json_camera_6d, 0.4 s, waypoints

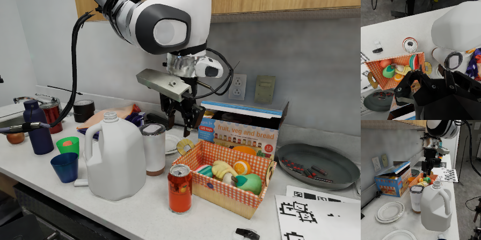R -5 25 596, -9 84 54, -74 -42 53, 57. Camera 448, -1 -93 -38
{"arm": {"position": [-0.005, 0.025, 0.596], "rotation": [-0.669, 0.349, -0.656, -0.738, -0.417, 0.530], "gripper": 0.057}}

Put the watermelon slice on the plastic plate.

{"arm": {"position": [0.055, 0.080, 0.613], "rotation": [-0.753, 0.288, -0.591, -0.645, -0.497, 0.580], "gripper": 0.057}}
